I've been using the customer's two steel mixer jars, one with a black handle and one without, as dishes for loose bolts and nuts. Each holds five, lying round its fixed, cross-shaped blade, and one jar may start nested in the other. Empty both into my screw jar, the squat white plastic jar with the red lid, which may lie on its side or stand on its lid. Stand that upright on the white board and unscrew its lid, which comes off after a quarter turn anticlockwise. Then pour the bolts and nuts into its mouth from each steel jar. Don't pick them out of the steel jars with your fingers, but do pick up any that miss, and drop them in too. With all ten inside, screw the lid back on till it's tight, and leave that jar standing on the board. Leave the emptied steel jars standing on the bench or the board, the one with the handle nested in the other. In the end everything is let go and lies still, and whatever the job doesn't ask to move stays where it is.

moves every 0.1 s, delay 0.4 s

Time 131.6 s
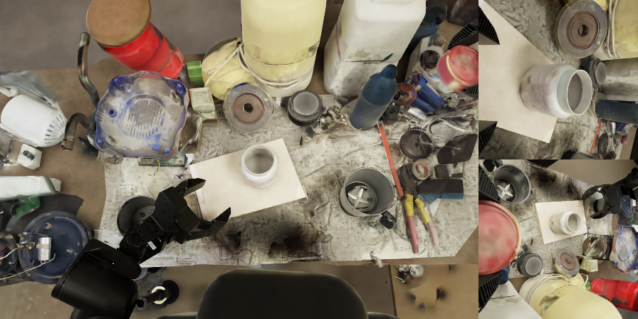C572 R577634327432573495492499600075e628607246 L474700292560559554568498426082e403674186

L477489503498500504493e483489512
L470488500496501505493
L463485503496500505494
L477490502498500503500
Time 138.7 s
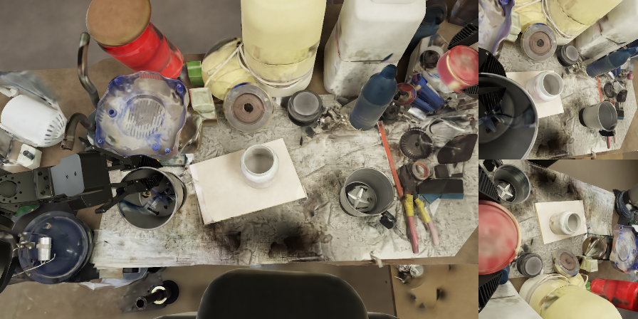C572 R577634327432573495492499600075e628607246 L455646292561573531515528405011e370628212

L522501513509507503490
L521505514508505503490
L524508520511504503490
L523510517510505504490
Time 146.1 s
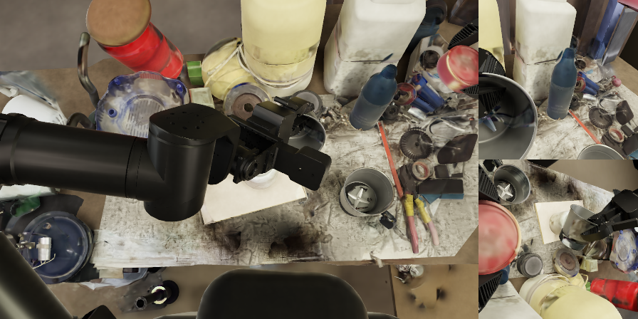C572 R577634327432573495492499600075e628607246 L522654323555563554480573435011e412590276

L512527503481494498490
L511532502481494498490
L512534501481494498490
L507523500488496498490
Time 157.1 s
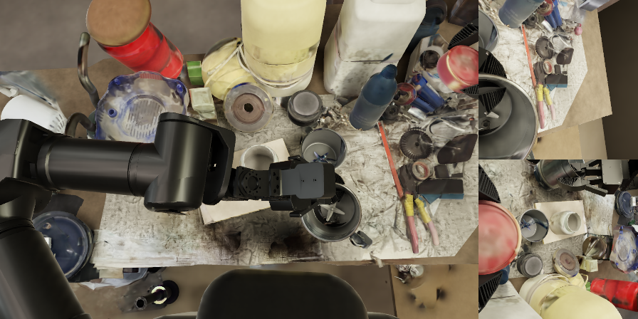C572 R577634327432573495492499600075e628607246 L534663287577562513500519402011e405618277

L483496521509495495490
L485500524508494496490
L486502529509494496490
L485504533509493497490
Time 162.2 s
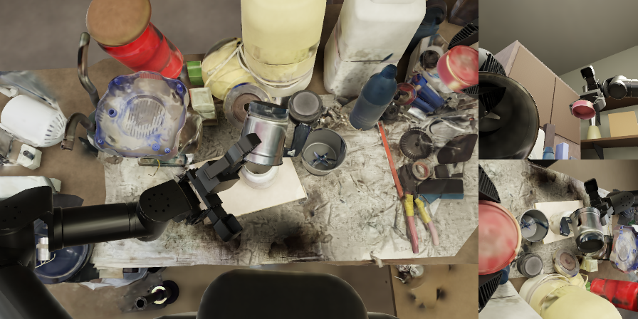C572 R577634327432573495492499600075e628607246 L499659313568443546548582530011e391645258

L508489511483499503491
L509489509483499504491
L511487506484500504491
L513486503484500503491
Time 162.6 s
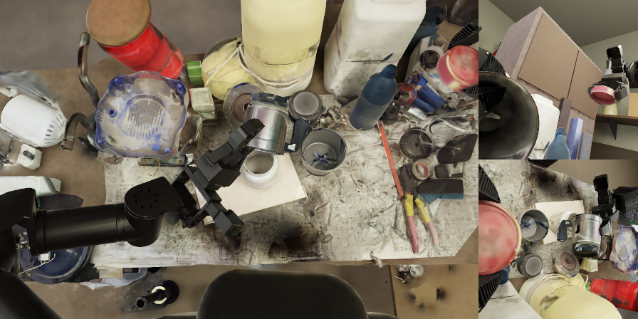C572 R577634327432573495492499600075e628607246 L500658320569462561542591508011e387640255

L515485502483501503490
L516485500483501503491
L516485500484501503490
L517488499484502503490
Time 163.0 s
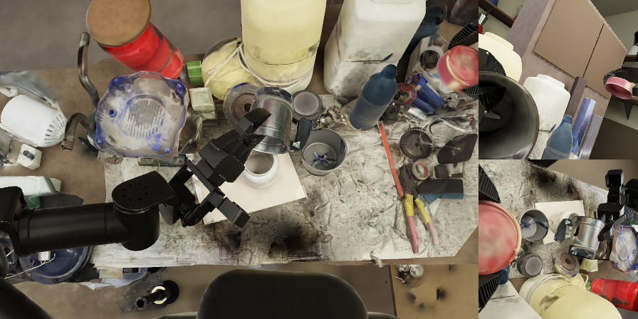C572 R577634327432573495492499600075e628607246 L504656324570487571535592482011e385635255

L517490501484501503491
L517491502484501503490
L517493501484502503490
L515495503484501503490
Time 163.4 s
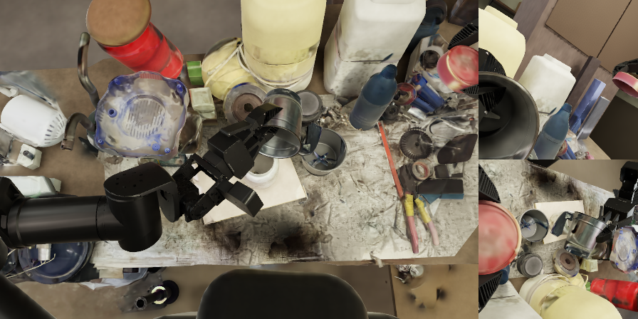C572 R577634327432573495492499600075e628607246 L509654324570508571531586460011e386630259

L515497504484500504491
L516498504484501503491
L516499504483501503491
L514502505483500503491
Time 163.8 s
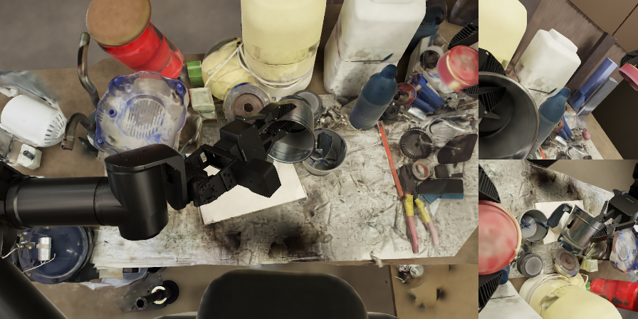C572 R577634327432573495492499600075e628607246 L515654324570530565525574438011e391626266

L515502504483500503491
L515505504482500504491
L516507504482500503491
L515509504483500503491
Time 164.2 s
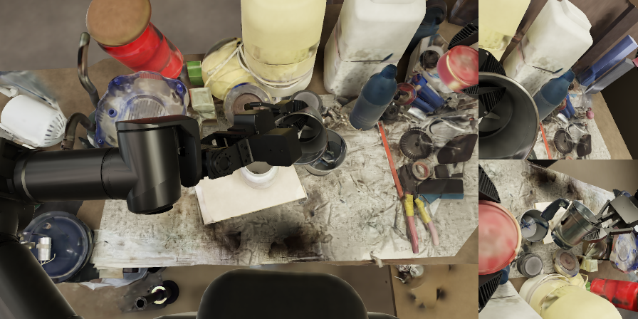C572 R577634327432573495492499600075e628607246 L521656324568550554521557421011e400622274

L514513503482500503491
L515514502482500503491
L514516503483500504491
L512515502485500503491
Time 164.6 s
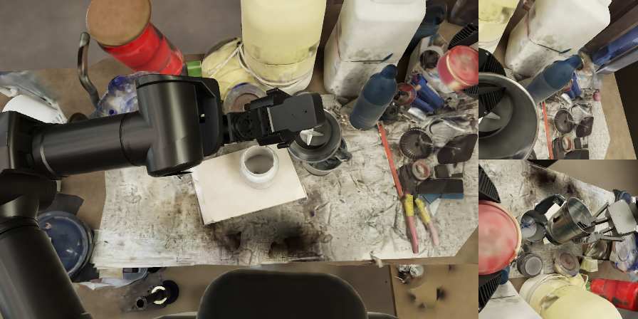C572 R577634327432573495492499600075e628607246 L527660325565566538518536408011e410618280

L509512502488500502491
L505507501493500501491
L505505500495500501491
L505506499493500501491
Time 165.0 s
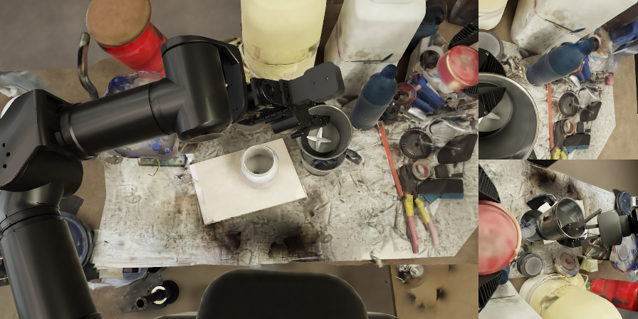C572 R577634327432573495492499600075e628607246 L532666325561577521516514402011e420616285

L506506498493500501491
L505505499494500500491
L505504499495501500491
L505505500495500500491
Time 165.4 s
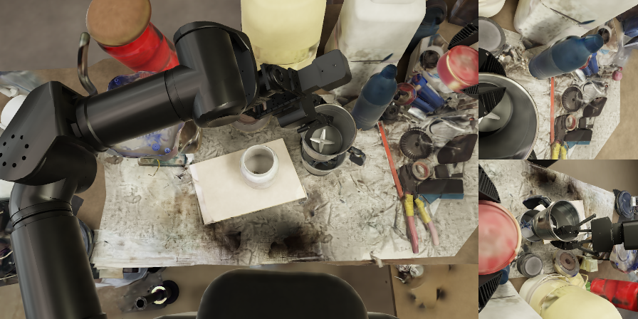C572 R577634327432573495492499600075e628607246 L534670326559580513516504401011e426616287

L505504499495500500491
L504503498495500500491e506495501
L502502498
L502499499
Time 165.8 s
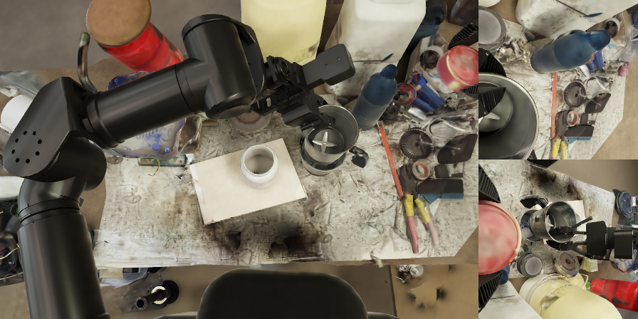C572 R577634327432573495492499600075e628607246 L536672326558581507516497401011e429616288

L502499498
L502499498
L502499498
L501499499
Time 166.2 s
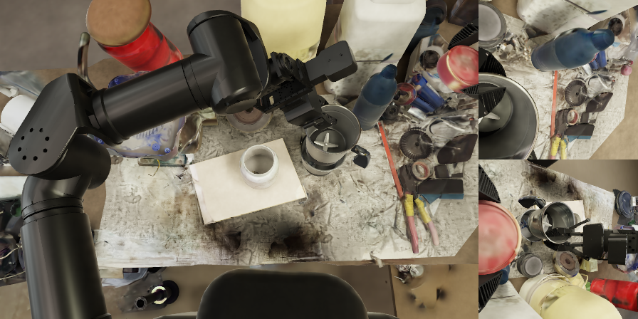C572 R577634327432573495492499600075e628607246 L536673326557582504516494402011e432615288

hold
hold
hold
L500505500502500500491
L500510501504500500491
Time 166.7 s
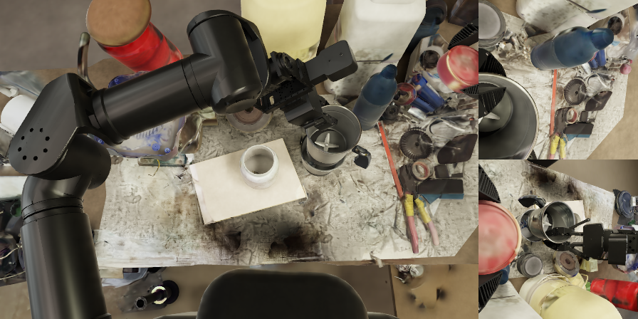C572 R577634327432573495492499600075e628607246 L537673325558582503516493402011e432615288

L499518501
L499523500
L499524500
L499522499
L499517500
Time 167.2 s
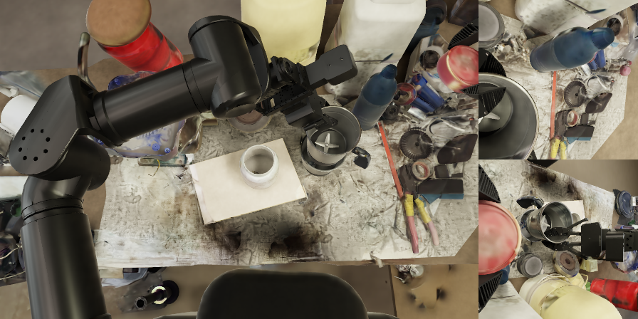C572 R577634327432573495492499600075e628607246 L537675326558581506516496401011e431616288

L499514500
L499512500
L499511500
L499509501
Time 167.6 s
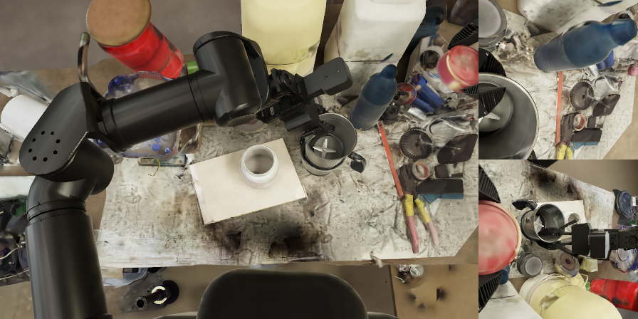C572 R577634327432573495492499600075e628607246 L537684326558581506516496401011e431620288

L499507501
L499505501
L499506501
L499507501
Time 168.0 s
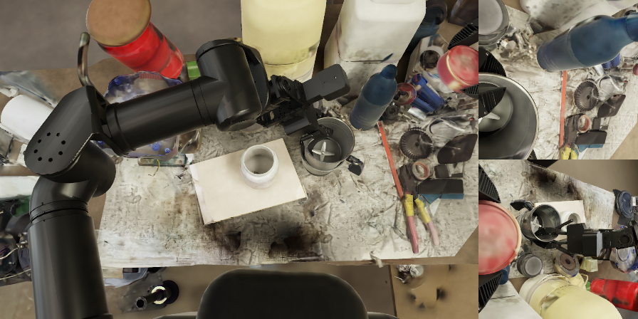C572 R577634327432573495492499600075e628607246 L537688326558581506516496401011e431623288

L499507500
L499504500500500500536
L499502501500500500536
L498502501500500500530
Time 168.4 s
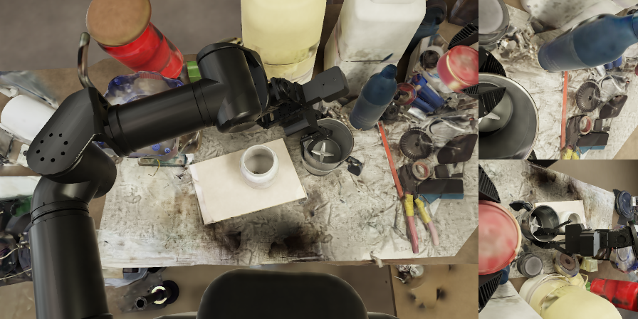C572 R577634327432573495492499600075e628607246 L537690326558581506516496401011e431624288

L498502501500500500513
L498503500
L499503499
L499502499
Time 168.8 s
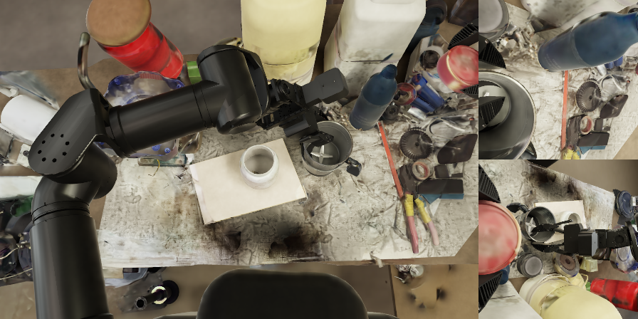C572 R577634327432573495492499600075e628607246 L537690326558581506515496401037e431624288

hold
hold
hold
hold
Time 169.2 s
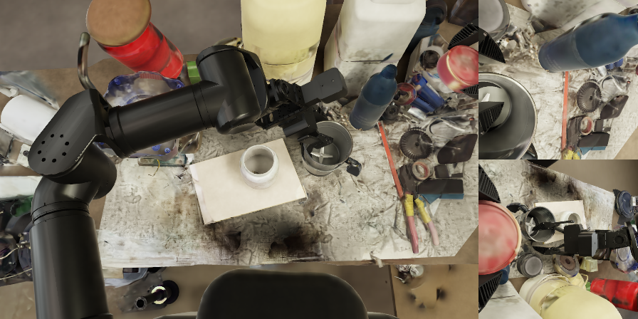C572 R577634327432573495492499600075e628607246 L537691326558581506516496401045e430623287

hold
L496476500
L492453499
L491438501502499498500
L489442499503498498500
L477456496505492494510
L468466492507488489510
L462475485506487488516
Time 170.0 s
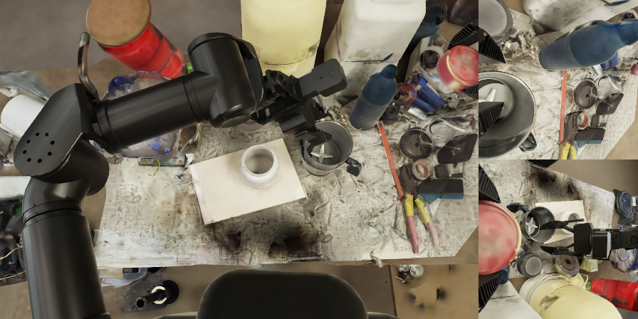C572 R577634327432573495492499600075e628607246 L534680325558581505516495401045e427620287

L466474481507487488512
L469479482507487488516
L470486481506488489512
L480493485504493493508
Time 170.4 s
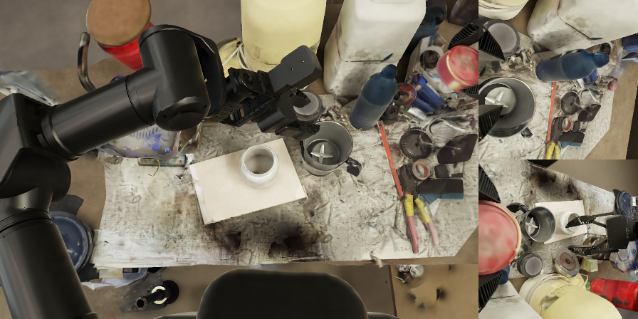C572 R577634327432573495492499600075e628607246 L523664323564574519529500404054e412618281

L481502485504493493512
L476509484505489490509
L481512484503492493507
L488520486501496496507
